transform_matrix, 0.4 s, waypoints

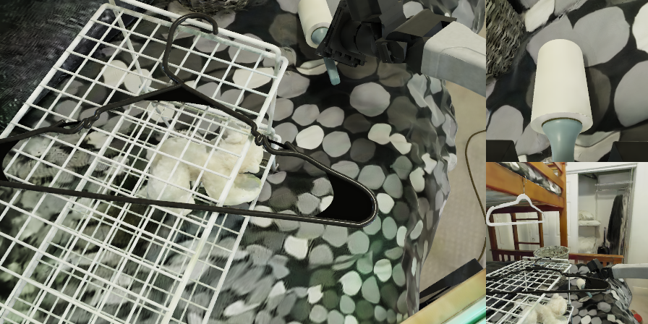R 616 100 384, 73 -11 -68, -49 -77 -41, 20. Camera 209 503 1074, 37 -20 -91, -48 -88 0
matrix: 0.473 -0.494 0.729 0.616 -0.633 -0.767 -0.108 0.100 0.613 -0.411 -0.675 0.384; gripper: 0.020

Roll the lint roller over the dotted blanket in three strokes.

matrix: 0.520 -0.502 0.691 0.572 -0.621 -0.778 -0.097 0.037 0.586 -0.379 -0.717 0.369; gripper: 0.000
